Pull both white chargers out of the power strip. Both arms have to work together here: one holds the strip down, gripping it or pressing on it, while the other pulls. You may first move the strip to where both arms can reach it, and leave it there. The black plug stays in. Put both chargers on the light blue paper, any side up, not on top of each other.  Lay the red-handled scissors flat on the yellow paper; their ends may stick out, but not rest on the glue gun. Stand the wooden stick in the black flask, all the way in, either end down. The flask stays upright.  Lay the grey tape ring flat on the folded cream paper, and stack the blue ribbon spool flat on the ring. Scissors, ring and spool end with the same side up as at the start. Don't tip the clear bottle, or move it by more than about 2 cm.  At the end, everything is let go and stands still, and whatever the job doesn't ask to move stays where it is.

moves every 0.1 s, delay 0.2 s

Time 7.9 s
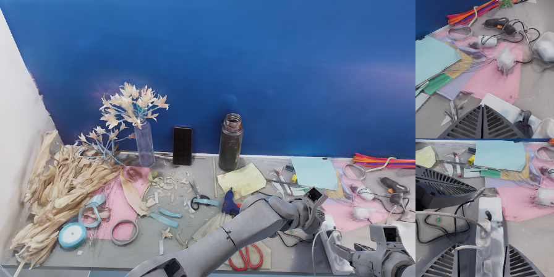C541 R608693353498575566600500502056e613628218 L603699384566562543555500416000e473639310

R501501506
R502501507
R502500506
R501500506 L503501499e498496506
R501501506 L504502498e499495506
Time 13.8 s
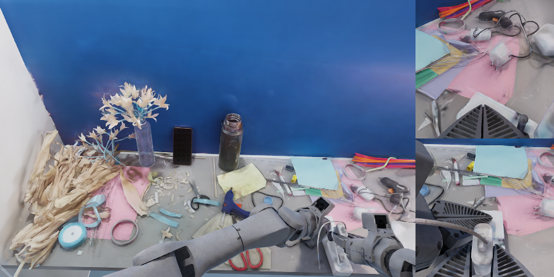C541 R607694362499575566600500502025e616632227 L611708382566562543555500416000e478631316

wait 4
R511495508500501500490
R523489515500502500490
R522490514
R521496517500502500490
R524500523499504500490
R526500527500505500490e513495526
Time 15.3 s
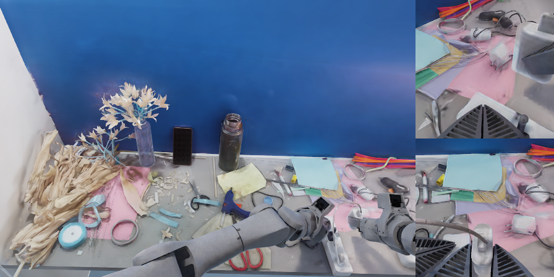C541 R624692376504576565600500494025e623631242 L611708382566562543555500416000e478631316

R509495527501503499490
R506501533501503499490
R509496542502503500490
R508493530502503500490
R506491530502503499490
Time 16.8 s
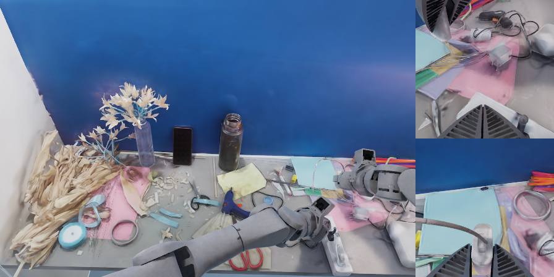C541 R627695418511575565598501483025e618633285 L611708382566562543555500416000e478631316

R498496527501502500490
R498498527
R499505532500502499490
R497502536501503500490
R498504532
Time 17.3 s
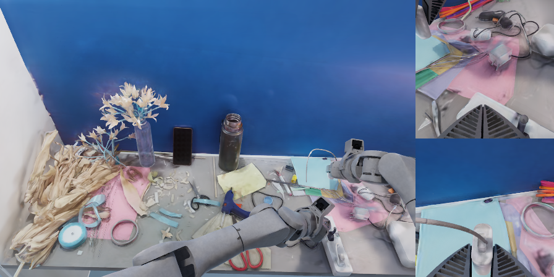C541 R626698432513576564598500480025e610633299 L611708382566562543555500416000e478631316

R499509525
R501510520
R501504513
R502504508
R503508506
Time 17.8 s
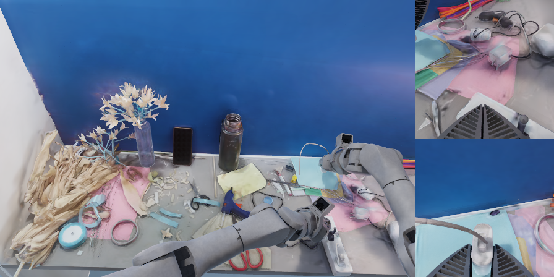C541 R625702444514576564598501478025e602630310 L611708382566562543555500416000e478631316

R503509506
R503507506
R503505505
R503503503
R502503502
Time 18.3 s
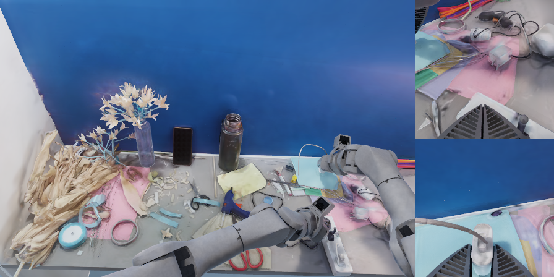C541 R625706446514576564598501478025e600630313 L611708382566562543555500416000e478631316

R502505502
R502506501
R502504501
R502502501500501499524
R502501500500500499524
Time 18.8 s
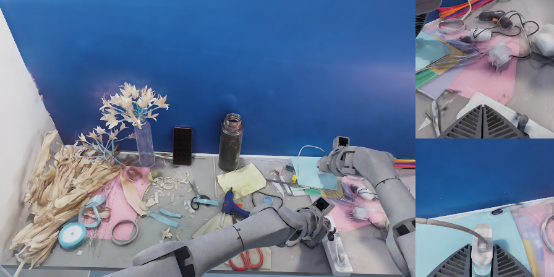C541 R625708447514576564598501478025e599630313 L611708382566562543555500416000e478631316

R503500501500500499522
R504500501
R503500500
hold
hold
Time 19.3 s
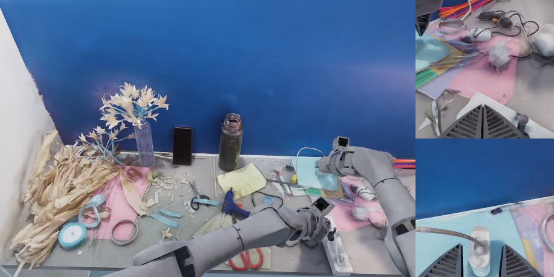C541 R625709447514576564597501477047e598630314 L611708382566562543555500416000e478631316

R502501499
R502501499
R501501499
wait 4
R498490490
R496479480
R493473467
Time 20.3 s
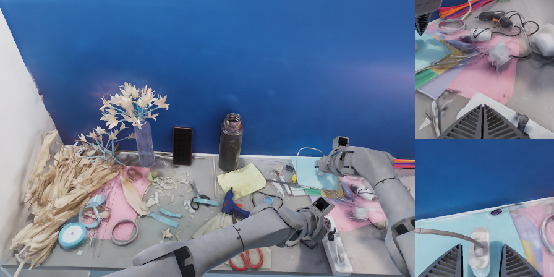C541 R625707447515575564597500477047e599630312 L611708382566562543555500416000e478631316

R491472459
R494482457498497500500
R496494459498495500500
R498497461498496499500
R499499460497496499500
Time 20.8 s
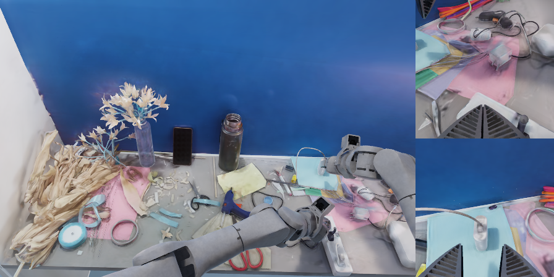C541 R623693432513575565598501479047e609634298 L611708382566562543555500416000e478631316

R499502459497495500500
R501502460497495500500
R499503459497495500500
R498503459497495500500
R497505458497495501500
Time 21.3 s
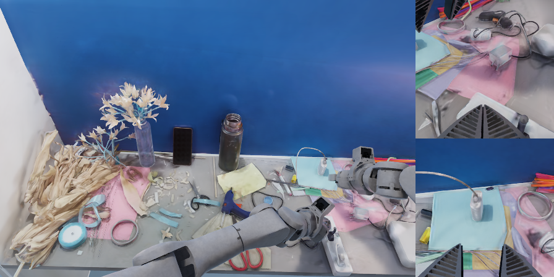C541 R624690414510576564599500485047e618634282 L611708382566562543555500416000e478631316

R498505458497495501500e518486462
R497506457497494500500e517485461
R498504459497495500500
R497505458497496500500
R495506457497495500500
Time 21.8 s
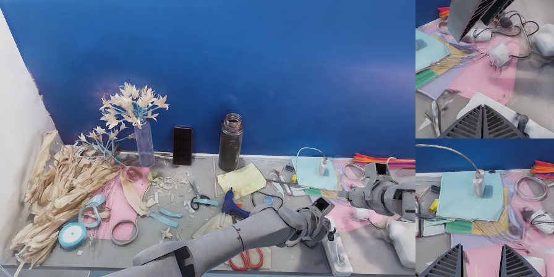C541 R624689397505577563600500492047e625629266 L611708382566562543555500416000e478631316

R494508457497495501500
R492508457497497501500e501493464
R490507457497497501500e500492463
R489506459498497501500
R488505460
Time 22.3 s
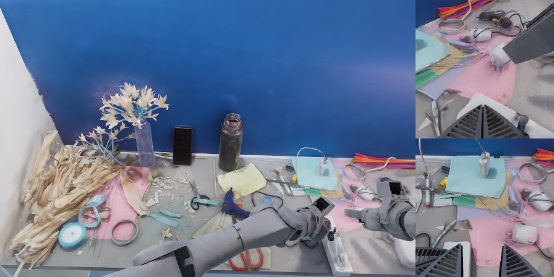C541 R623688377501578562600500499047e626627247 L611708382566562543555500416000e478631316

R486506459
R487505461498499500500e494491465
R486504462e494487465
R484504466
R486503471
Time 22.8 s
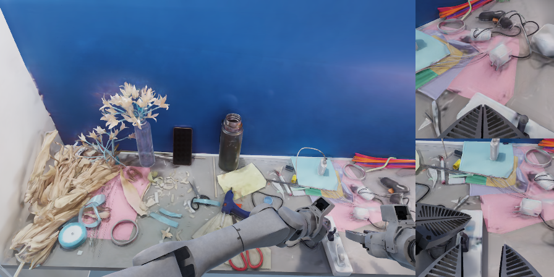C541 R617689359499579561600499502047e623625230 L611708382566562543555500416000e478631316

R492501478
R496500488
R496502491e498492489
R496503492e498492488
R496505491
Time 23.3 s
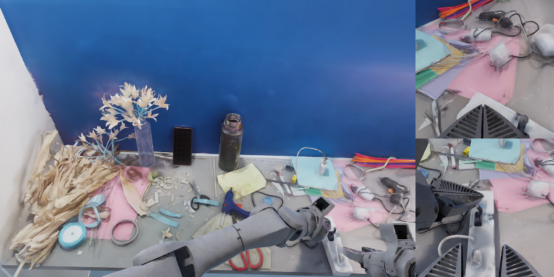C541 R612690348499580560600500502047e619623219 L611708382566562543555500416000e478631316

R496504492
R495503493
R496503494
R496503495
R496503495
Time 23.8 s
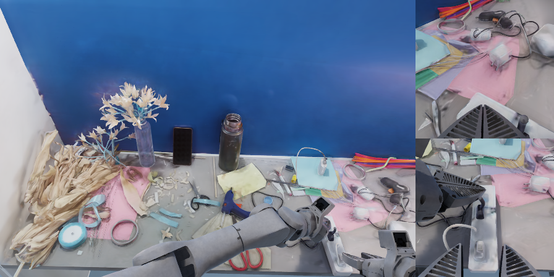C541 R611692344499580560600500502047e617621215 L611708382566562543555500416000e478631316

R496502495
R497502497
R498501499
hold
hold
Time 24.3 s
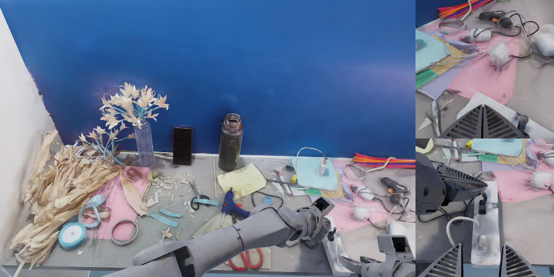C541 R610693343499580560600500502047e616620213 L611708382566562543555500416000e478631316

hold
R499510507
R499520514
R500520520
R502518521
R503514517
R503510513
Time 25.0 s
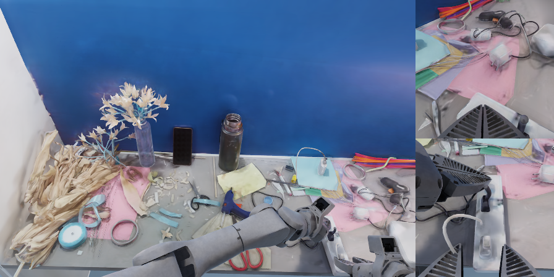C541 R608702346498580559600501502047e617623216 L611708382566562543555500416000e478631316

R502508508
R502507504
R500503502500500500460
R500500502500500500460
R500499502500500500473
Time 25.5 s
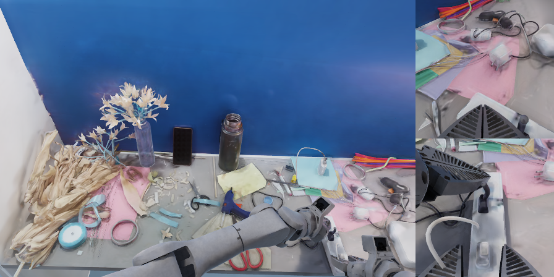C541 R609707350499580560600500502047e617625220 L611708382566562543555500416000e478631316

R500500501500500501486
R500500500500500501486
R500500500500500500486
R500497500
R500495500
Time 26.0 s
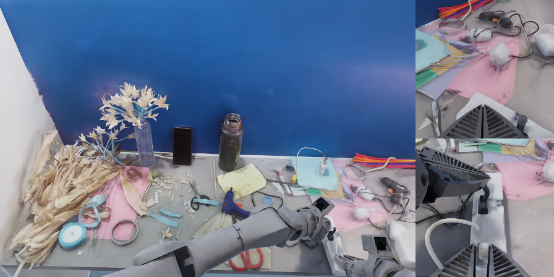C541 R609707350498580560600500502015e617625220 L611708382566562543555500416000e478631316

R500490500
R500486500
R500477500
R499469499 L499502500
R498481498 L498503500
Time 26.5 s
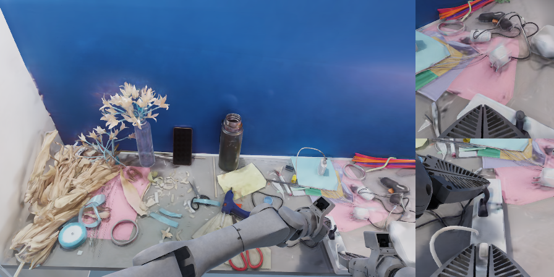C541 R609704351499580560600500502015e618625220 L611708383566562543555500416000e478631316

R499496498 L498503500
L499502500
L499502500
hold
hold
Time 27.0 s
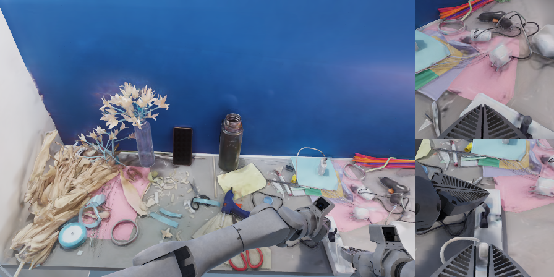C541 R609696351499580561600500502015e619624221 L611708383566562543555500416000e478631316

hold
hold
R510494509500501500490 L492488495
R520488519500502500490 L485476490
R517490517 L488483492
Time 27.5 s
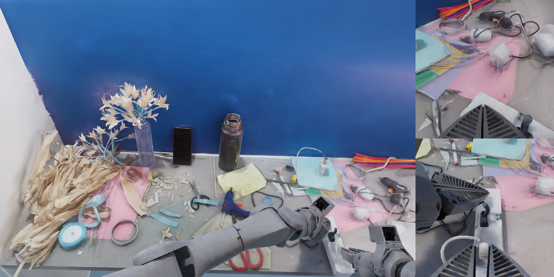C541 R609696351498580560600500502015e619624222 L610707382566562543555500416000e477632315

R513495522501502500490 L484488492500499500532
R513499529500504500490 L477485492500498500532
R515498535500504499490 L474484490499498500522
R515495537501504499490 L470491491499497500505
R514496537502504500490 L466496494499496500500
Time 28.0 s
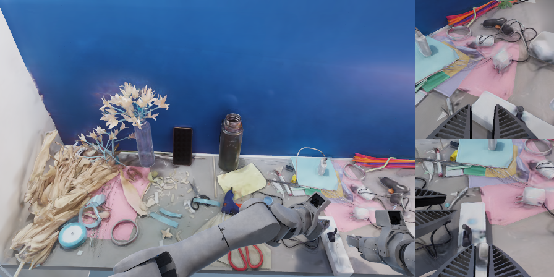C541 R617694361501581559600501497015e623625233 L602697379564562545556501417029e467637314

R514495538502504500490 L462500495499495500500
R510495526501503499490 L474501496499496500500
R509495528502502499490 L475502495499497500500
R507499532501503500490 L468499496499496500500
R509496538501504500490 L462500497499495501500
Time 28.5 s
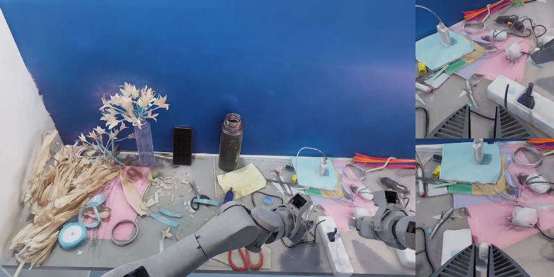C541 R623694375505581559600500491015e627625247 L587695377561563548561500421032e456644308

R509492530502503499490 L474501496499497501500
R509491531503503499490 L475500496500497500500
R505499533501503500490 L468498497500496500500
R508495540502503499490 L462501495499495500500
R509488533503503499490e494507525 L474501495499497500500
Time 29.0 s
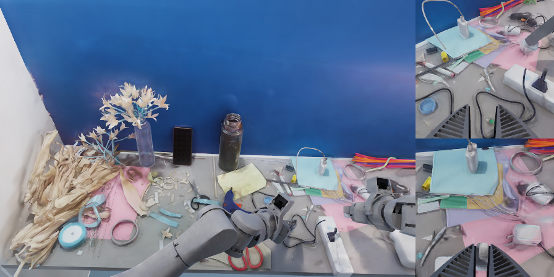C541 R624697387507581558599501487015e629624260 L571694376558563552567501425032e447648302

R506489533503503499490e490512526 L475501495499497501500e481500493
R501500533501503500490 L468499497499496500500e476499491
R503496539502503500490 L461498499500495500500
R504491531503502499490 L474501497500496501500
R502494529502502499490 L475501495499497501500
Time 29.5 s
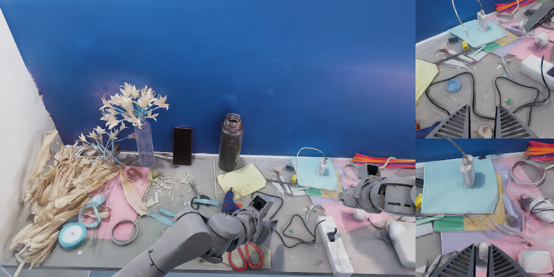C541 R625699400510581557598501483015e626627273 L558693375554564555571500430032e437649296

R502501531500503500490 L468498496499496500500e476496489
R502499537501503500490 L463499495500495500500e471495487
R502495529502502500490 L474499499501497500500
R499498525501502500490 L475500497500497500500
R501505526 L468497497499496500500
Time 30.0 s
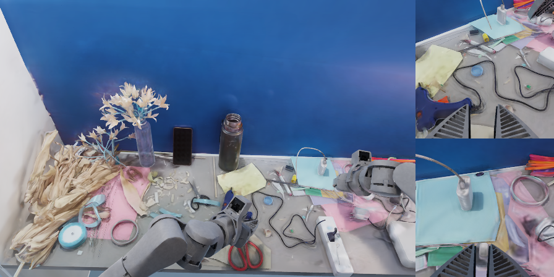C541 R627699416513580558598500478015e619630288 L541693374549565558576500435032e426649289

R500505530501502500490 L463499495499495500500
R501500522 L475501495499497501500e479491492
R501504517 L477501495499497501500e478488494
R503509515 L472496500501496500500
R502510514 L473497499501496500500
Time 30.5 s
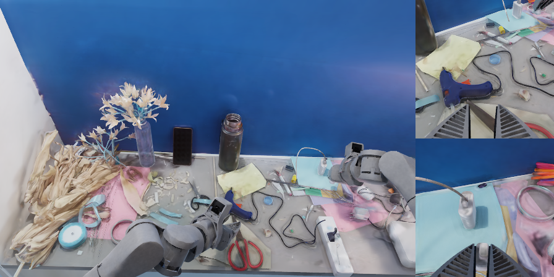C541 R627702427514580558597500476015e613630299 L526693372545566560580500440032e417646282

R502506512 L480500495
R502507509 L484499496499498500500
R502507508 L487499497
R502506506 L490499498500498500500e488490498
R502504506 L492499498e488490500
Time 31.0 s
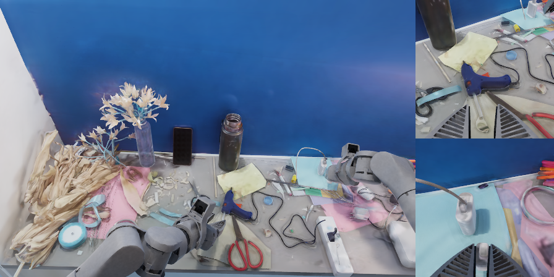C541 R627707431514580558597501475015e610631303 L515692372541566563583501444032e409642278

R502504505 L492497500
R502503504 L494497500
R502501503 L498498499
R502502503
R502504503 L501498500
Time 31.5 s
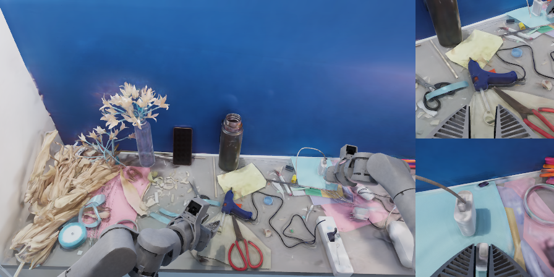C541 R627709433514580558597501475015e608631304 L511692372540566563584501446032e405639277

R502504502 L501498500
R502502502 L501498500
R502501502500501499524e496503501
R502501501500501499524
R501500500500500500520
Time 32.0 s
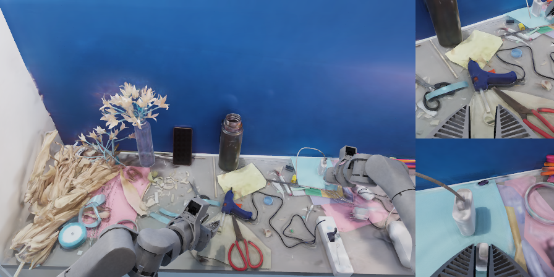C541 R627711433514580558597501475015e608631304 L511692372540566563584501446032e405639277

R502501499
R503501499
R502501499
hold
hold
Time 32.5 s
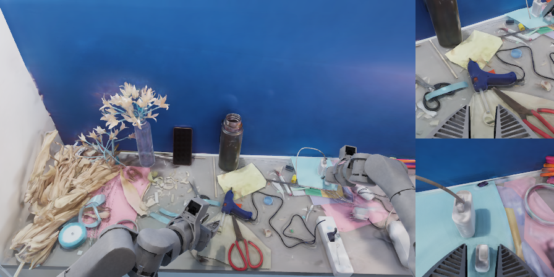C541 R628711434515580558597501475037e607631304 L511691372540566563584501446032e405639276

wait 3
R498488491 L489501498499497500500
R496476483 L479502495499495500500
R497483487 L486503494
R494486485499499499508 L482505492499497500500
R489478481500499500508 L471504492499495500500
R488475478500498500505 L468507488498494501500
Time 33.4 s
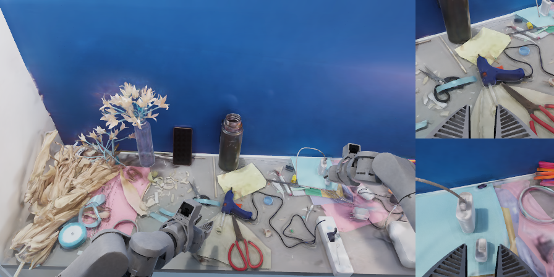C541 R627704429515580558597500475038e611632300 L505691371537566565587500450032e402637272

R482485476499495500500 L467508487498494501500
R475491478498493500500 L466507488498494500500
R472494478498492500500 L467508486498494500500e492490468
R482495486499495500500 L480508488498496501500e499498477
R482498486499495500500 L480508487498496501500
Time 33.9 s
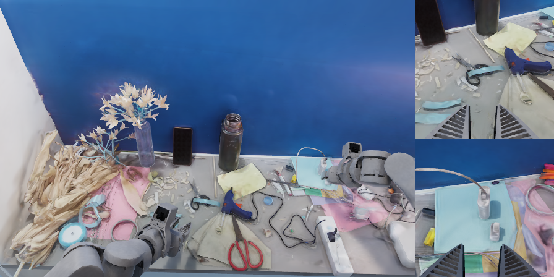C541 R619695420511580558598500481043e616632293 L489692369530567568592500460032e395631261

R474496484499493500500 L470504491499494500500
R469497481499491500500 L467507488498493500500
R480498487499494500500 L480508489498496501500
R479499486499494500500 L480507489498496500500
R473496484499493500500e511491492 L470504492499494500500
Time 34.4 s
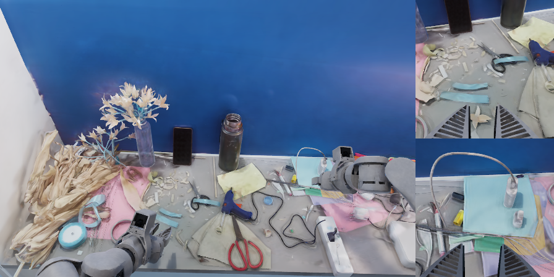C541 R606693411504581558600500494043e619631287 L473694364522568570595500470032e392625248

R469497481498492501500e512489492 L467507487498494500500
R484496490499495500500 L479506490498496500500
R480498489500495500500 L479507491498496501500e503497482
R470499483499494501500 L471504492499494501500e504496477
R467499480499493501500 L467506489498494500500
